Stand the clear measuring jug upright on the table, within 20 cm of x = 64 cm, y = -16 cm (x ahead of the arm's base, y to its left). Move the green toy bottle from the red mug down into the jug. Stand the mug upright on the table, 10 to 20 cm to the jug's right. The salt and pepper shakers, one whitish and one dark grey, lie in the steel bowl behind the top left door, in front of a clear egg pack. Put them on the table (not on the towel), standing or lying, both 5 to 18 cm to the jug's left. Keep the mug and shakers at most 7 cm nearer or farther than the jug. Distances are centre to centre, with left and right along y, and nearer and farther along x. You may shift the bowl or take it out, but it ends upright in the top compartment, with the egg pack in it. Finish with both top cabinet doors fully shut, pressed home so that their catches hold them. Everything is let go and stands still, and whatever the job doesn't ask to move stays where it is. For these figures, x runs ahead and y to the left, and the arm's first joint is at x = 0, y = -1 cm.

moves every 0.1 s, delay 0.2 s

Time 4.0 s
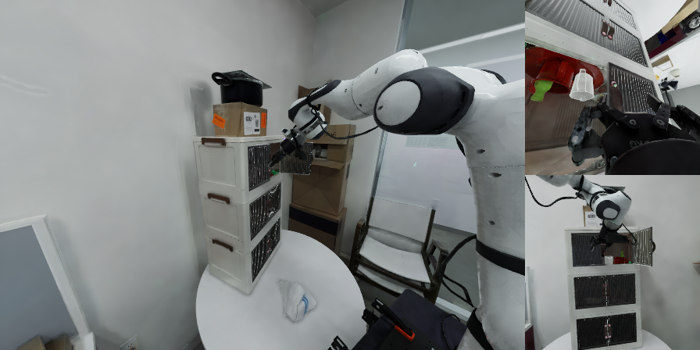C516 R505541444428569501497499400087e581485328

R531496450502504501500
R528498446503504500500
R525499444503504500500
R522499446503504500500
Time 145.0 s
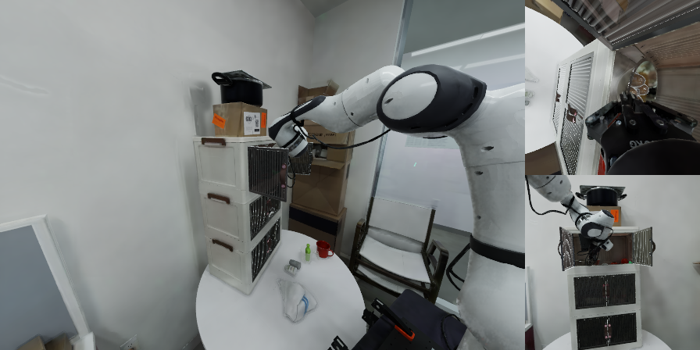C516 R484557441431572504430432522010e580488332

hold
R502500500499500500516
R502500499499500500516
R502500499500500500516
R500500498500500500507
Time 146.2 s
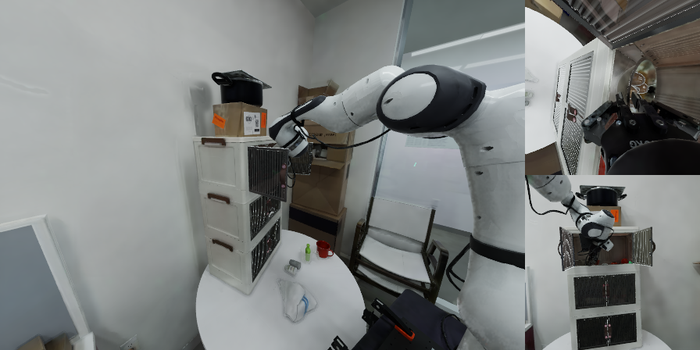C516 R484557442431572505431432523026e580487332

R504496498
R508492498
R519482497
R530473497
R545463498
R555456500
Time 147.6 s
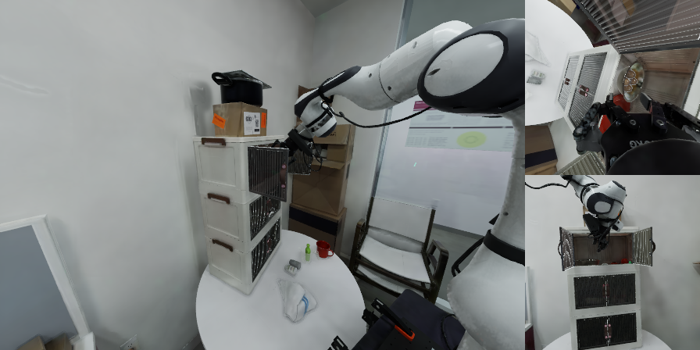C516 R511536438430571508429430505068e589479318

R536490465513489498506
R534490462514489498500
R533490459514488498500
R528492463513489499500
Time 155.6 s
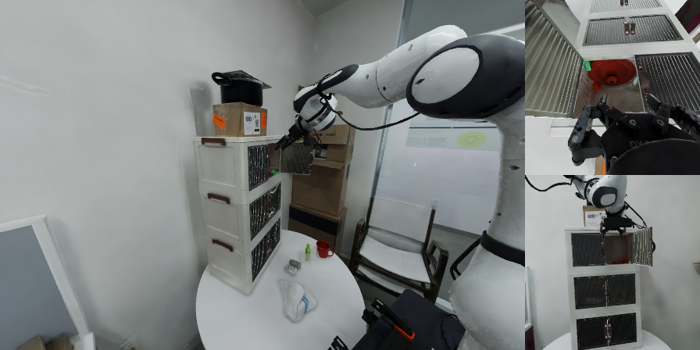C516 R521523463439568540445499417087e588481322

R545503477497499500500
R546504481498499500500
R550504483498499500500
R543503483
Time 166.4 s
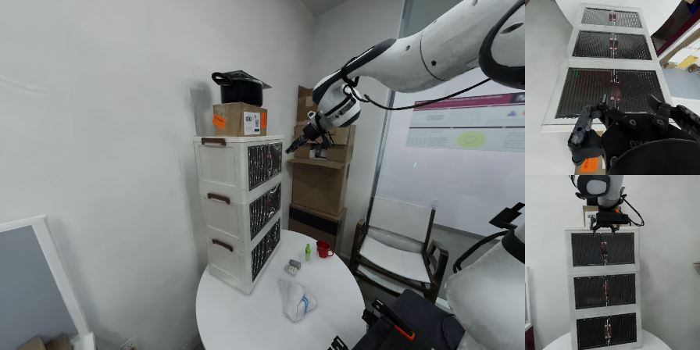C516 R529523440433567533456500410087e592474302

hold
hold
hold
hold
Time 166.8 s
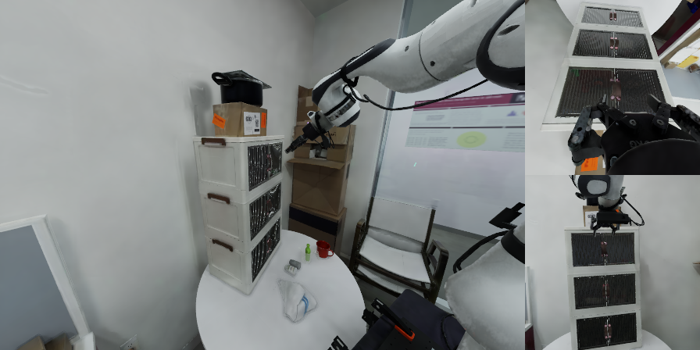C516 R529522441433567533456500410087e592474303

hold
hold
hold
hold
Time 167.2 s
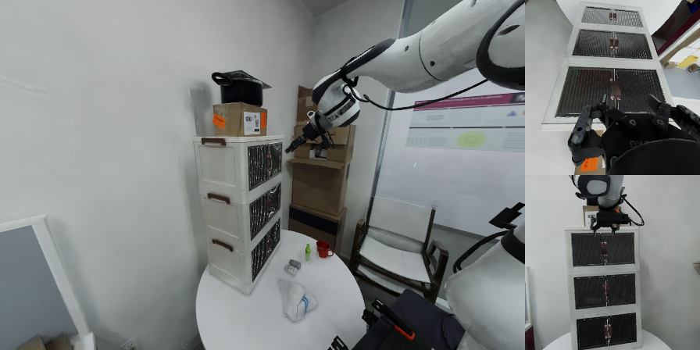C516 R528522441433567533456500410087e592474303

hold
hold
hold
hold
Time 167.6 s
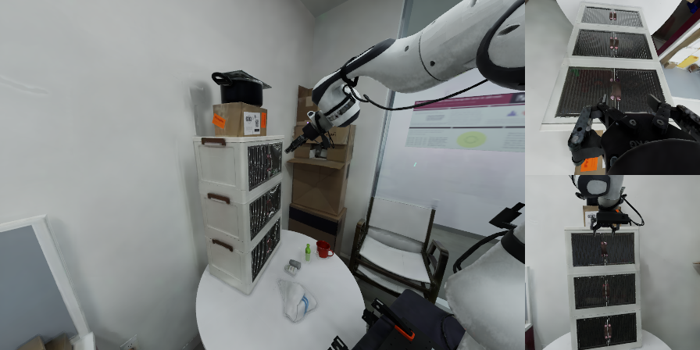C516 R528522441433567533456500410087e592474303

hold
hold
hold
hold
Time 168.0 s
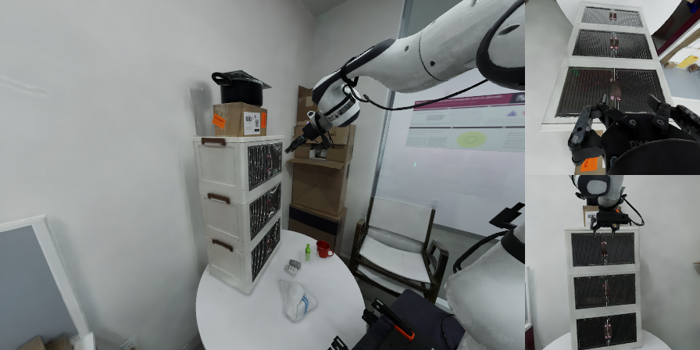C516 R528522441433567533456500410087e592474303

done
